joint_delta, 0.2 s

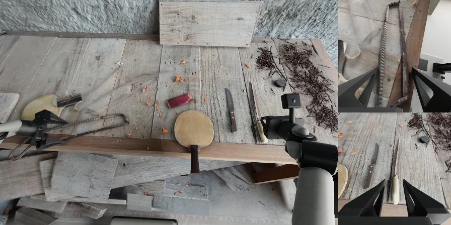R joints -30 56 2 -74 35 49 -33, 614 -536 81, 71 5 -71, 6 -100 0, 42. L joints -20 55 -11 -102 13 22 -72, 567 235 13, 21 -65 -73, -96 -29 -1, 84. Torso joints 629. Base. Camera 333 -207 624, 48 4 -88, 5 -100 -2

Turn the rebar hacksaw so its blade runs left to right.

R500500500500500500500501 L500500500500500500500501
